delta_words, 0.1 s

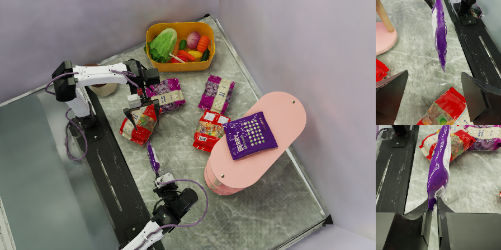R -112 1186 163, -46 25 85, 88 3 47, 7. L -161 1159 353, 25 20 -95, -97 0 -26, 84. Camera 1372, 0 96 29, 100 0 0

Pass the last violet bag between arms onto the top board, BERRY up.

R right 0 tipaway 0 close 7 L left 3 up 7 near 13 tipnear 2 ccw 1 open 1
